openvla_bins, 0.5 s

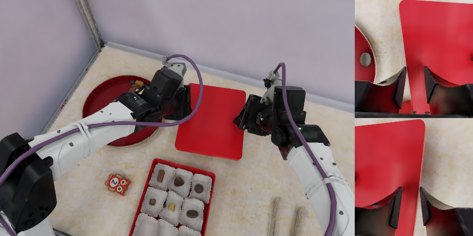R 201 8 702, -21 -27 94, 93 24 27, 36. L 23 -23 720, 46 -17 87, 89 10 -44, 35. Camera 750, 0 -46 -89

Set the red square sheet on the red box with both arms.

126 136 131 127 129 129 96 124 136 127 127 127 129 98
